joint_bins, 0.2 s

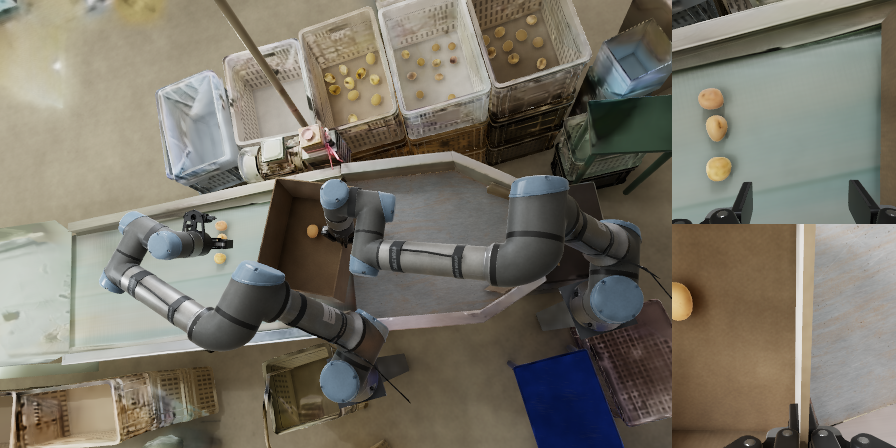R joints -26 -124 -70 -69 105 90, 389 260 193, -17 21 -96, -45 -89 -12, 5. L joints -44 -123 -61 -260 -78 248, 519 644 237, 21 -7 -97, -39 -92 -2, 68. Camera -1 -4 1607, 30 18 -94, -27 -93 -27

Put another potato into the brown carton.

128 128 128 128 128 128 1 137 110 136 136 130 136 197
